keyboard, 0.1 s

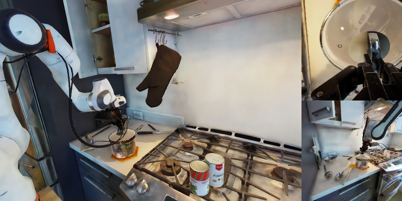R -219 387 861, 16 95 29, -90 2 44, 13. Camera 562, -2 25 97, 100 8 0

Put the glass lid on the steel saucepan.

> f3 x13
